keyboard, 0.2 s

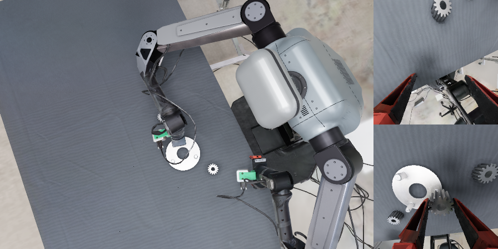R -26 1334 295, 0 100 1, -21 -1 98, 42. L 257 1331 164, -21 93 29, -6 -31 95, 90. Camera 1406, 0 97 25, 100 -1 0

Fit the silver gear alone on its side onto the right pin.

R> d1 f3 s1 x42
